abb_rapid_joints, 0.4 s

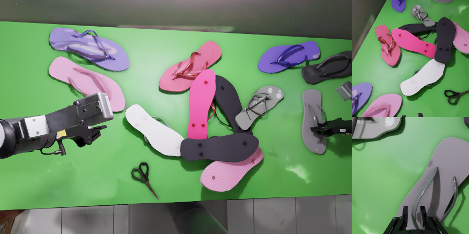R joints 61 73 -104 -76 66 36 33, 322 -411 42, 1 28 -96, 43 -87 -25, 21. L joints -71 93 90 -111 -39 17 -55, 331 287 246, 15 -52 -84, -96 -29 1, 21. Camera 302 203 848, 7 -15 -99, -1 -99 15
T_ROB_R: MoveAbsJ [60.6,72.8,-103.7,-76.0,66.1,35.9,33.0], vmax, fine, tool0;
T_ROB_R: g_MoveTo 20.9;
T_ROB_L: MoveAbsJ [-71.1,93.3,89.7,-111.2,-38.9,17.3,-55.0], vmax, fine, tool0;
T_ROB_L: g_MoveTo 20.7;

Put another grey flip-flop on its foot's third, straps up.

T_ROB_R: MoveAbsJ [67.5,80.5,-101.8,-83.3,60.9,43.3,38.6], vmax, fine, tool0;
T_ROB_R: g_MoveTo 22.1;
T_ROB_L: g_MoveTo 22.0;
